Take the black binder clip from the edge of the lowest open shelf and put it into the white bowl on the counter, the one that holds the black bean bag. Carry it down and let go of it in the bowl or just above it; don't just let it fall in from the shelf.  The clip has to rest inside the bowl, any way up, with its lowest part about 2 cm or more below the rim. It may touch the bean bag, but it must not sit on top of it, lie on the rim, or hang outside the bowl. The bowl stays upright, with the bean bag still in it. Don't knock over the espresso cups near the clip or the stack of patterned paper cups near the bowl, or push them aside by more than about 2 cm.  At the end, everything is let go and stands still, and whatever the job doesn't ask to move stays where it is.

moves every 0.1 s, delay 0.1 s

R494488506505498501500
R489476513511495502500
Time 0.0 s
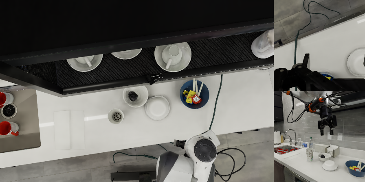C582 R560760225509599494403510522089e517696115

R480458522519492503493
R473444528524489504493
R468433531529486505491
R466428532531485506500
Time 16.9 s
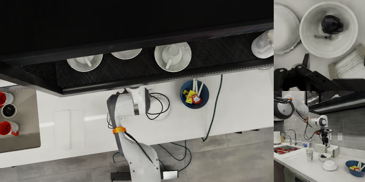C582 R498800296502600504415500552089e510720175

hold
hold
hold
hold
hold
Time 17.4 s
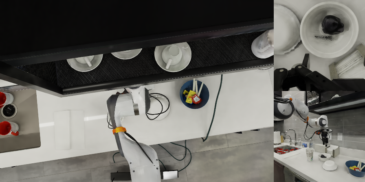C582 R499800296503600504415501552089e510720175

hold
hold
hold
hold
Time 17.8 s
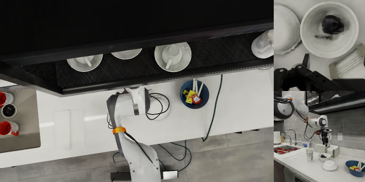C582 R499800296503600504415501552089e511720175

hold
hold
hold
hold
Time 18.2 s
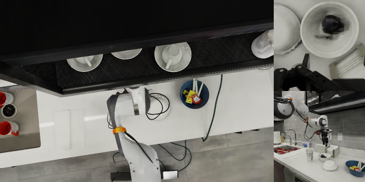C582 R499800296503600504415501552089e511720175

hold
hold
hold
hold
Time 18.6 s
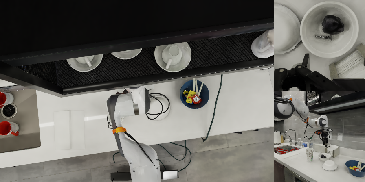C582 R499800296503600504415501552089e511720175

done
